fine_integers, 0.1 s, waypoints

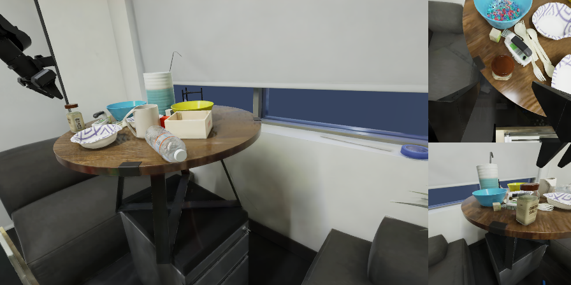R 347 280 146, 50 0 -87, 1 -100 1, 75. Camera 76 -619 230, 74 56 -36, 59 -81 -5
34671,27971,14553,30318,214,8092,7514

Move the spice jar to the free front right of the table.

35121,28125,13756,30336,178,8107,7583
